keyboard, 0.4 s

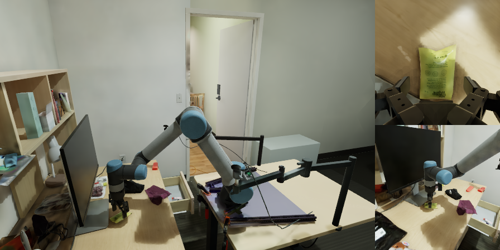R -366 782 920, 0 100 -1, 79 0 -61, 85. Camera 813, 0 30 95, 100 0 0

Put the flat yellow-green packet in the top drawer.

> d1 x4
